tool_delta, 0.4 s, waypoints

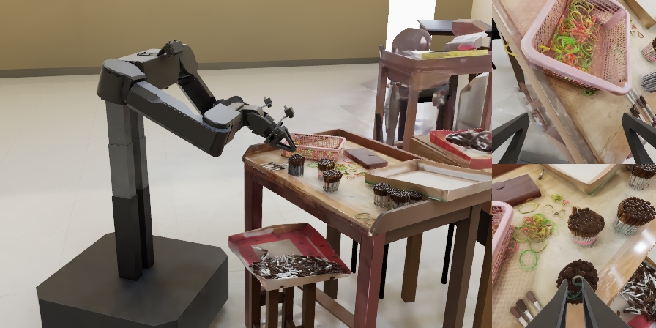R 158 605 1815, 76 62 -18, -23 -1 -97, 15. L 85 630 2046, 72 63 -30, -5 -37 -93, 99. Camera 695, 0 34 94, 100 0 0

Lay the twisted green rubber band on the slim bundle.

R496502512499500501498
